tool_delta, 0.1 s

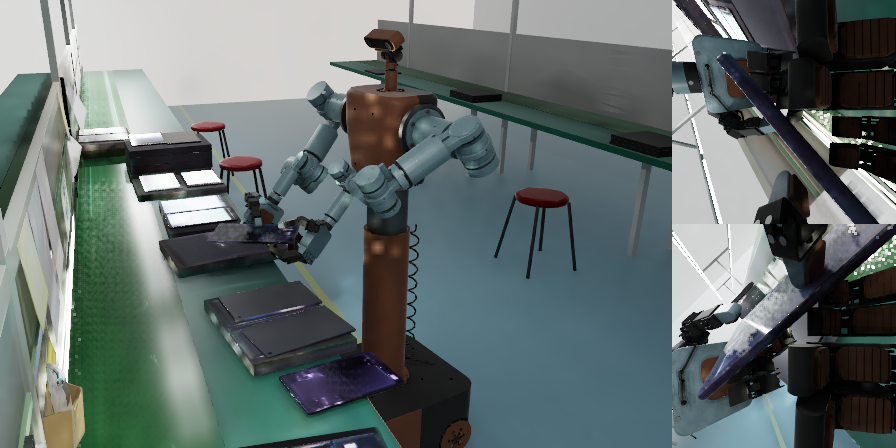R -239 694 1830, 36 -1 -93, 24 -97 10, 6, tips -73 -82 99, -71 -104 107, -43 -98 93, -14 -82 62, 5 -92 52. L -173 684 1780, -86 -31 41, -41 89 -20, 40, tips -75 77 106, -76 125 112, -55 140 112, -12 83 63, 8 92 52. Base. Camera 858, 0 34 94, 100 0 0

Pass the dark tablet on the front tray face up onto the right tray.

R497499499500500500494t500500500i500500500m500500500r500500499l500500500 L501499498500500500503t500500500i500500500m500500500r500500500l500500500 B500500500
